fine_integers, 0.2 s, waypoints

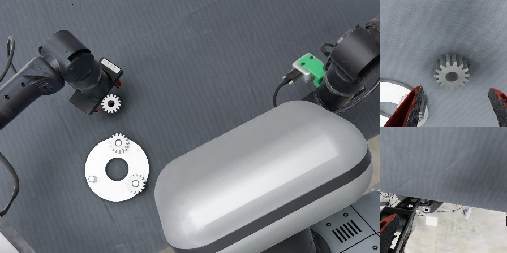R 180 -239 149, -15 6 -99, 11 -99 -7, 92. L 420 115 63, -11 -6 -99, 44 -90 1, 60. Camera 154 63 1029, 13 -7 -99, -47 -88 0
18046,-23910,14853,-30619,-1819,2268,9240,41995,11491,6303,30221,7039,-1812,6023

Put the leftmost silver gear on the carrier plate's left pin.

18046,-23910,14853,-30619,-1819,2268,9240,41774,11477,4797,30289,6786,-1830,6069
